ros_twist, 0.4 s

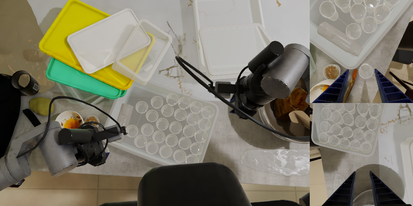R 327 -232 170, -6 27 -96, 98 -18 -11, 33. L 247 177 101, 10 -31 -94, -96 -26 -2, 57. Camera 140 23 1068, 23 -2 -97, -8 -100 0

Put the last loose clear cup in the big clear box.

right_twist: {linear: {x: 0.000, y: 0.000, z: 0.000}, angular: {x: 0.00, y: 0.00, z: 0.00}}
right_gripper: {position: 0.032}
left_twist: {linear: {x: -0.034, y: 0.053, z: -0.082}, angular: {x: -0.11, y: -0.02, z: 0.35}}
left_gripper: {position: 0.058}
